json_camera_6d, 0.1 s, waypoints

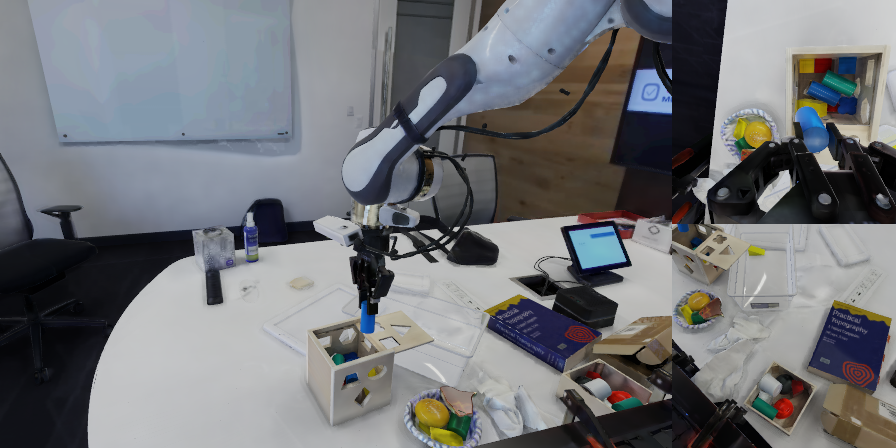R 64 164 778, -4 98 17, -42 -17 89, 29. Camera 661, 3 -94 -35
{"arm": {"position": [0.064, 0.164, 0.778], "rotation": [-0.909, 0.035, -0.416, -0.416, -0.172, 0.893], "gripper": 0.029}}

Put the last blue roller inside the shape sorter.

{"arm": {"position": [0.041, 0.171, 0.794], "rotation": [-0.917, 0.030, -0.397, -0.398, -0.130, 0.908], "gripper": 0.000}}
